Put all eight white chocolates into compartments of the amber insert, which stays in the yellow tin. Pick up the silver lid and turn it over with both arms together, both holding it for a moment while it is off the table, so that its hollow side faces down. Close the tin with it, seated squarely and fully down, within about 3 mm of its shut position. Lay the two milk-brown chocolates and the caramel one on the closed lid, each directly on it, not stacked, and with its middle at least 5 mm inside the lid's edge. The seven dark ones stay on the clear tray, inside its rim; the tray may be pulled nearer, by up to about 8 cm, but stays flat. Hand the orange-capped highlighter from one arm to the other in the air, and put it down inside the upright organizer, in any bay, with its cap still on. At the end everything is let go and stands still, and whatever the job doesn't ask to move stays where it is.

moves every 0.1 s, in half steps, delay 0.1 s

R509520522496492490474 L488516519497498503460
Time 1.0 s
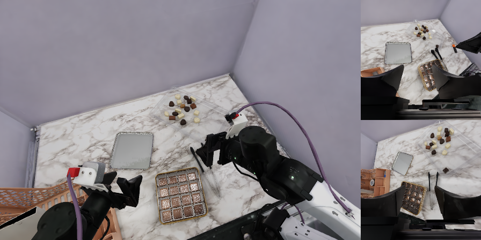C559 R523636307445551566584535542086 L459627283525533591595476483087

R518538542491484480474 L472530537496498507460
R519542546491480478481 L471534541496496507460
R519540552491474475500 L464536551497498509477
R512528551495466476500 L470528554503500508481
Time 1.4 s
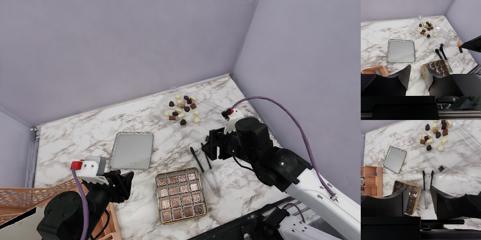C559 R526644313449561560586530542060 L455633286521539590597477487040

R508514547498470482500 L474516550504502507491
R514524552498468479500 L471520556506502508500
R515532551495466476500 L470518557506502508500
R515522548497470480500 L473508554509502508500
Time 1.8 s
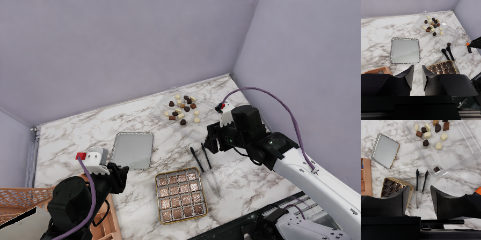C559 R529650320450570551583523551060 L450640293518543588597480490026

R518530553494468477500 L471510558507502510500
R521534551494466475500 L470504563507502510500
R516524546495470479500 L473492560511502508500
R521534551493470476500 L467492568511500508500
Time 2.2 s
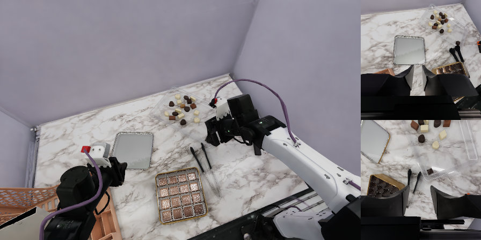C559 R532657329453578541579516560060 L445649299515548586598483493026

R525538549490470473500 L466490573513502510500
R522528546493472476500 L471482570513502510500
R526538551491472475500 L466490573511502511500
R532542548488470472500 L466494573511500511500
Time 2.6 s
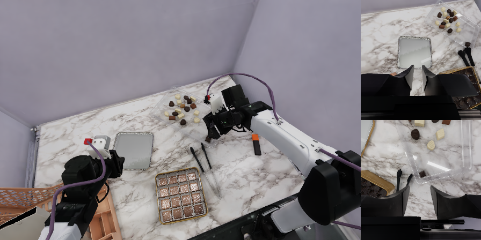C559 R535664337459585532573510568060 L440655305511551585599487495026

R528532543491474475500 L467486568513500510500
R533540549490474473500 L463494570510500510500
R539546546488472469500 L460496573509500511500
R535534542490476473500 L463490570510500510500
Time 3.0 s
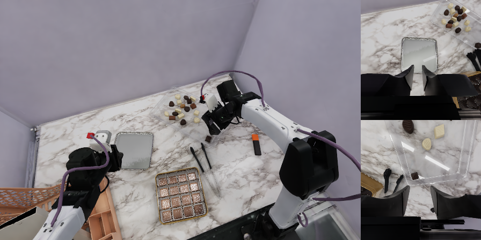C559 R538671345465591523565506576060 L436660312509554584599490496026

R539542546488474469500 L460498573510498510500
R542546540484474468500 L459504571509498511500
R536534538488478472500 L463496567509498511500
R531536519490484479500 L461494566509498511500
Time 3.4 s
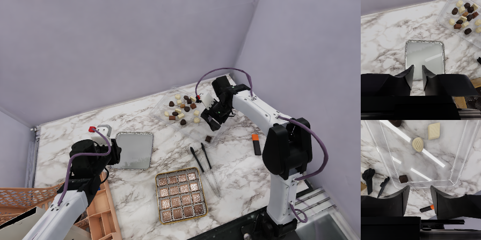C559 R540678355475595516556501583060 L431666320506556583600493497026

R530532495490490485500 L461492560509498511500
R523522494493494490500 L461488560511498511500
R517522500496496493500 L464492554509498511500
R514520500496498496500 L472486543509498508500
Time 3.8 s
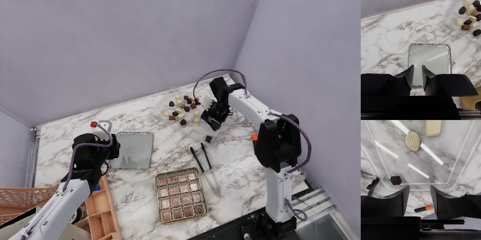C559 R543682356480597512551500586060 L428670326504557582600496497026

R514524500 L479476533510498507500
R511526500 L485468527511498505500
R511530500 L485468524511498505500
R511528497 L485468524511498505500
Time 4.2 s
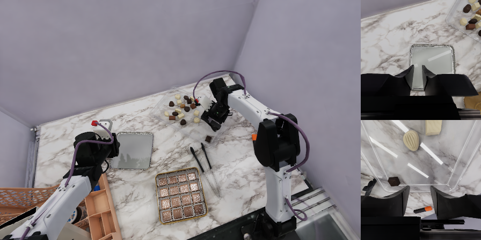C559 R543684356480597512551500586060 L426671327503557582600497498026

R511528497 L485468524511498505500
R510528496 L486470523510498504500
R510524496 L490480516509500503500
R511526494 L496494507
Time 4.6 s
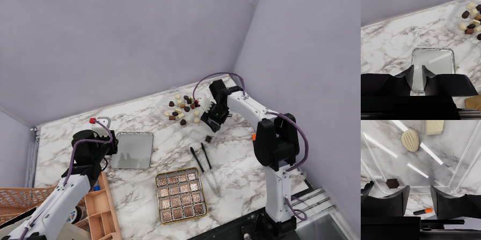C559 R543687356480597512551500586060 L425667330502554584600499498026

R510526496
R511522494 L503508497
R510518496 L503508497
R511514494 L503506497
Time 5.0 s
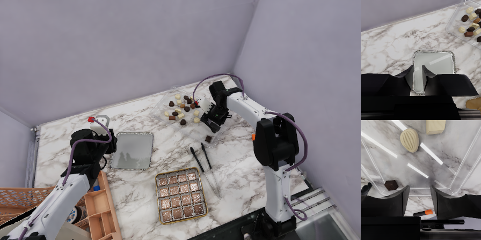C559 R543688356480597512551500586060 L424666331501552585600500498026

R511514494 L503506497
R511514494 L501504496
R511514494496500496500 L501504496
R511512494 L501504496
R508510494 L501504496
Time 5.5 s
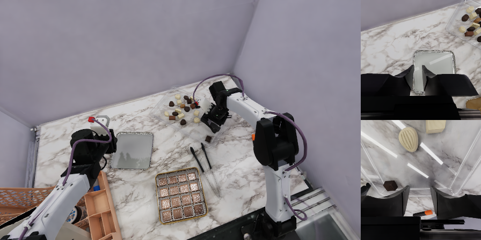C559 R544689356481597511551500586060 L424667331501552585600500498026

R504504496 L501504496
R504504496 L500504497
R504504496 L501504496
R504504496 L501504496
R504504496 L500504497
R503502494 L500504497
R503502494 L500504497
R504502496 L500504497
R503502494 L500504497
R503502494 L500504497
R503502494 L500504497
R503502494 L501504496
R501502496 L500504497
R501502496 L500504497
R501502496
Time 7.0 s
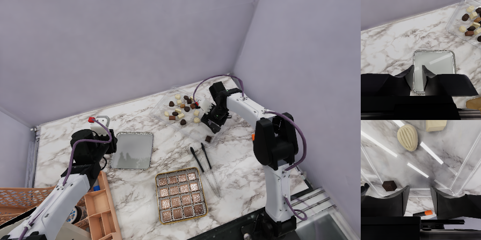C559 R544690356481598511550500586060 L424667331501553585600500498026

R501502496
R501502496
R514504488
R525504483
R536504477
R546504472
R552504472
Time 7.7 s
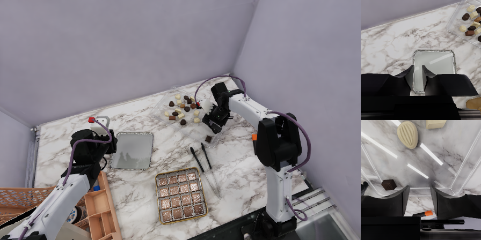C559 R545690356479597512550500586060 L424667331501553585600500498026

R552504472
R550504471496498496500
R546504472496498496500
R541504475496500496500
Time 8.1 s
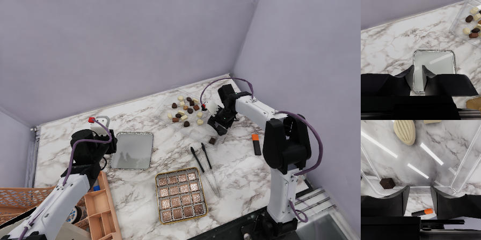C559 R551690353478597512550500586060 L424667331501553585600500498026

R531504480496500496500
R527504481496502496500
R527504478496502496500
R529504478496502496500
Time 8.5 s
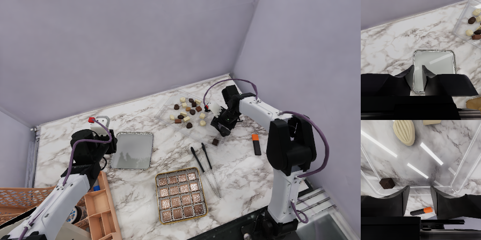C559 R554690352478597512549500587060 L424667331501553585600500498026

R534504477496502493500
R531504477496502493500
R525504480496502493500
R522504483496502493500
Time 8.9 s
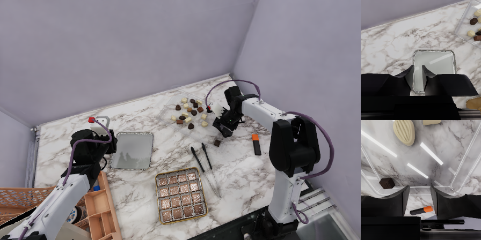C559 R556690351478597512550500587060 L424667331501553585600500498026

R517504486496502493500
R517504486494502494500
R517504486494502494500
R517504486496502493500
R517504486496502493500
R517504486496502493500
R508482489496502493500
R500458492497502494500
R480440497500510497482
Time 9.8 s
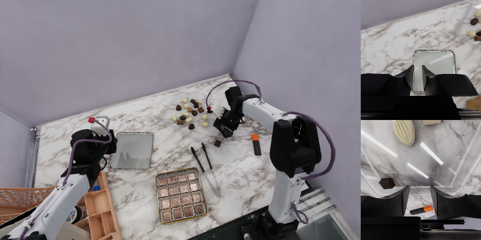C559 R557690350479597512550501587060 L424667331501553585600500498026

R456422511504516501482
R427416527514526508487
R402414538521532512500
R397424537524534515500
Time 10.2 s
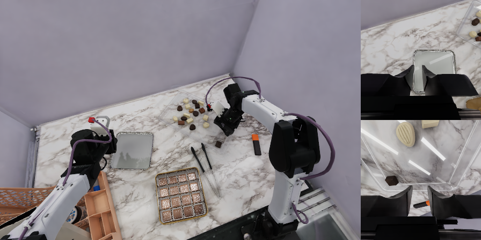C559 R555685349483598510555501584043 L424667331501553585600500498026

R393428541526538517500
R393428547529540519500
R396428555530540521500
R389434560533540521500
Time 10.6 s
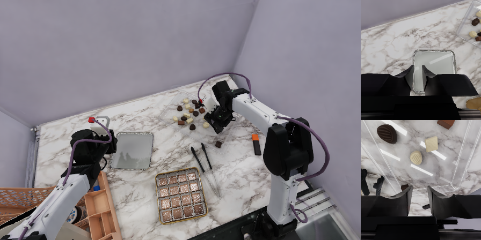C559 R544680350483597516566499576043 L424667331501553585600500498026

R385442561531542522500
R395452557530538521500
R391460555529540522500
R386462557530540524500
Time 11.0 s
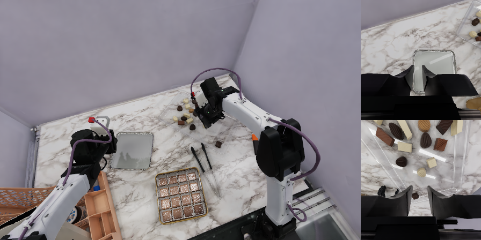C559 R531677354482595527576496565043 L424667331501553585600500498026

R396458558531538522500
R386458560533538524500
R385458558534540525500
R393456558531536525500
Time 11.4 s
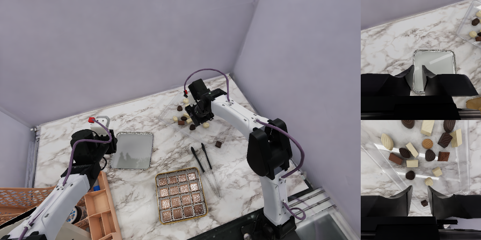C559 R520679357485592535585494553043 L424667331501553585600500498026

R389458557533536526500
R393456555531536525500
R396452555531534525500
R414450545529526522500
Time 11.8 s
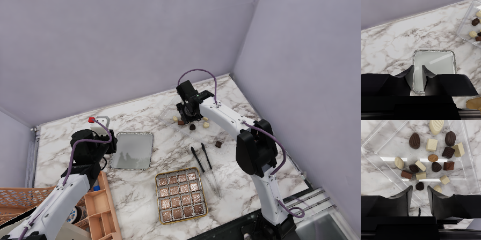C559 R509680362487589544591494540043 L424667331501553585600500498026

R424450538526524522500
R433448535524522521500
R431446539524522521500
R431450534523518519500
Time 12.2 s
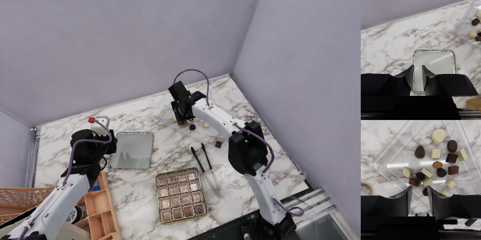C559 R503681365489586550595494531043 L424667331501553585600500498026

R437454525520516517500
R442456519517514517500
R447454518517514517500
R448454519517512517500
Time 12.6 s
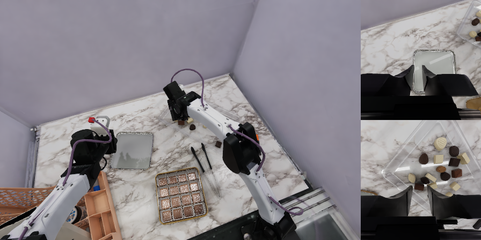C559 R498681367490584553596495526043 L424667331501553585600500498026

R448452519517512517500
R451452516517510517500
R456452513516508515500
R462452510514506514500
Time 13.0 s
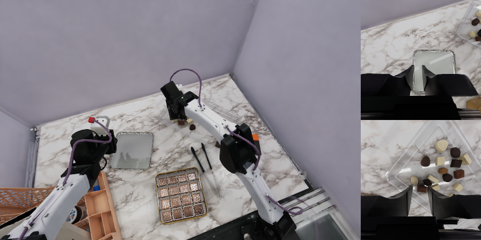C559 R496681368491583555597496522043 L424667331501553585600500498026

R463452512514504514500
R463452512514504514500
R462452513516504515500
R466456512514504514500
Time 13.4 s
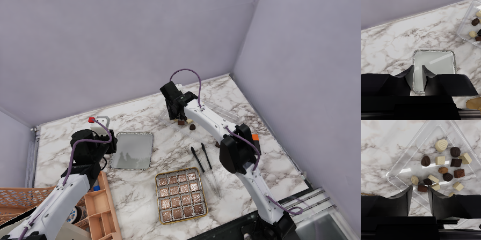C559 R495680368491583555598496521043 L424667331501553585600500498026

R473464510511502511500
R483468512509502508500
R493472513509502506500
R499482510506500503500
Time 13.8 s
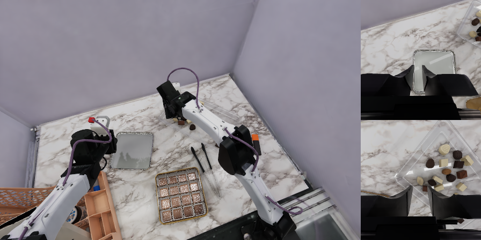C559 R491677369488580559598500520043 L424667331501553585600500498026

R504496504
R506498500
R506498497
R507500496
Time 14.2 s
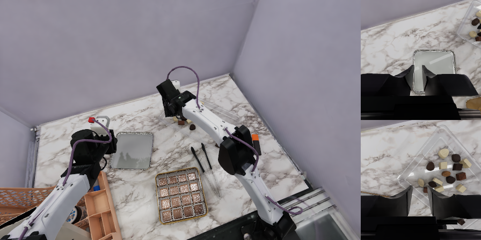C559 R490676370487578561598501520043 L424667331501553585600500498026

R507500496
R506498497
R501490499
R499484501
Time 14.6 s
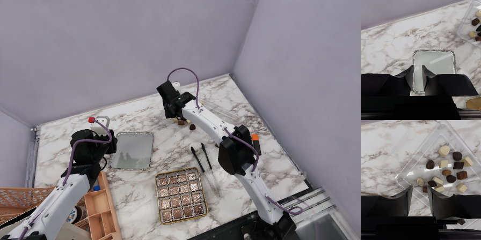C559 R491678369488579560598500520043 L424667331501553585600500498026

R500484500
R500486500
R500490500
hold
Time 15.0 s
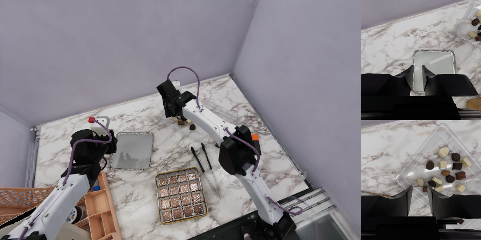C559 R491675369488579560598500520043 L424667331501553585600500498026

R500506500
R499510499
R499510499
R500526503494494500491
R503542508493486499491
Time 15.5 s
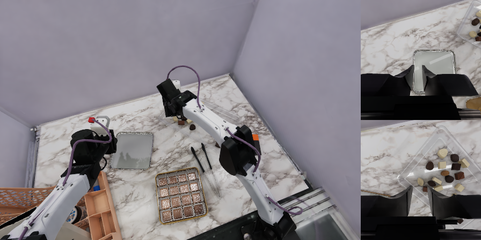C559 R491674369487578561598500520042 L424667331501553585600500498026

R502542507493486499493
R502554510493488499500
R503562508491490497500
R503562506491492497500
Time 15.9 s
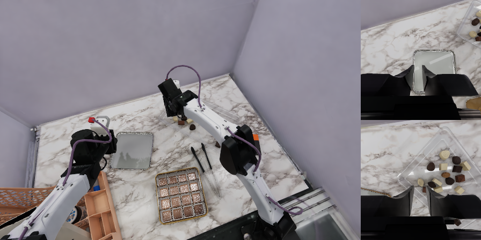C559 R491675370483579559597501526034 L424667331501553585600500498026

R501570501491494497500
R503576500491498497500
R504578501491498497500
R503572503494500497500
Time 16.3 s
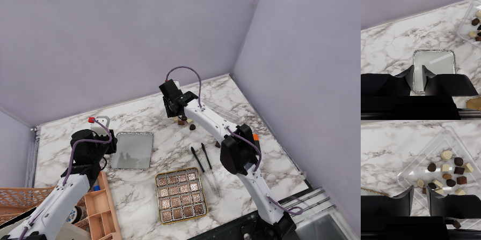C559 R491678370482579558596501528034 L424667331501553585600500498026

R501568504
R504564504494500497500
R504560504494500497500
R503556506494500497500
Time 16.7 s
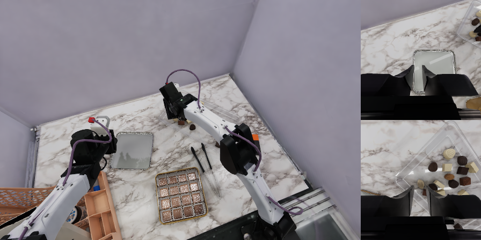C559 R490680370482579558596501529034 L424667331501553585600500498026

R503556503494500497500
R504558501493500496500
R506558500491500497500
R507558498490500496500
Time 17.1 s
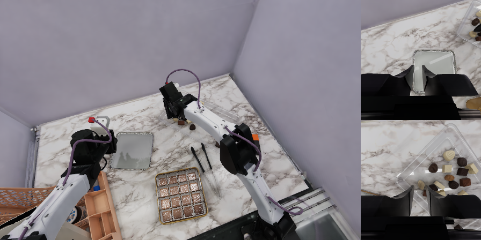C559 R490680371481578559596501529034 L424667331501553585600500498026

R507558498490500496500
R507558498491500494500
R506554500493500496500
R504534501
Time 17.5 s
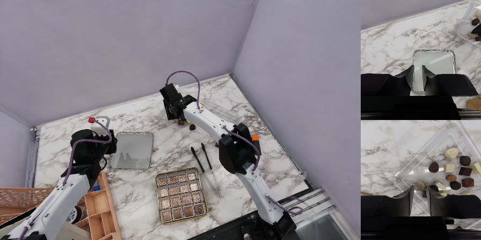C559 R491685370482580557596501529034 L424667330501553585600500498026

R500510503
R497492503
R497490503
R499490501
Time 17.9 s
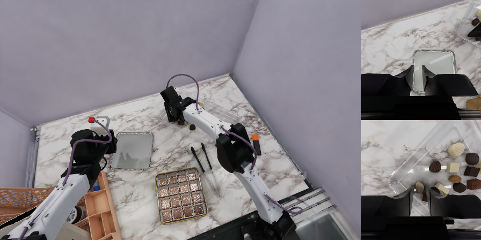C559 R491689370483581556596500529034 L424667330501553585600500498026

R500492500
R500492500
R500492500
R500492500
R500492500
R500492500
R500492500
R501494499
R500494500
R500494500
R500492500
R500492500
R500492500
R500492500500502500466
R500492500500502500466
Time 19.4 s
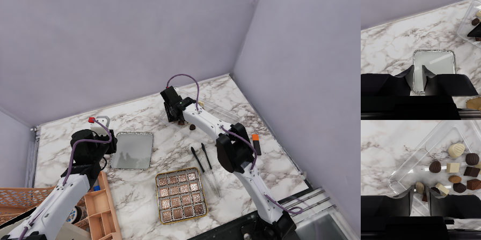C559 R491689370483581556596500529029 L424667330501553585600500498026

R500492500500502500478
R500492500501502501478
R499492501501500501478
R500492500
R500494500
R500494500
R500494500
hold
